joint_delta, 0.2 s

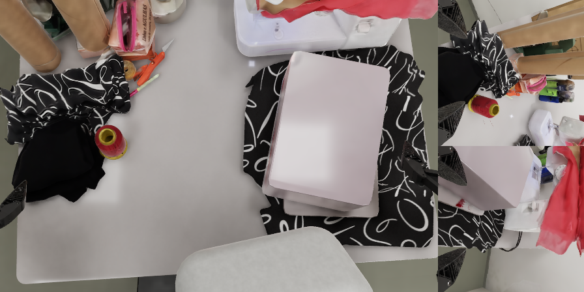R joints 19 -7 -28 -153 18 70 61, 373 -334 178, 78 24 -58, 28 -96 -1, 92. L joints 32 8 59 -141 0 45 -77, 277 433 181, 75 -34 -57, -41 -91 0, 92. Camera 156 42 1074, 19 1 -98, 4 -100 0

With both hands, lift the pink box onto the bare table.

R498494493508492492514500 L500510493501502501491500
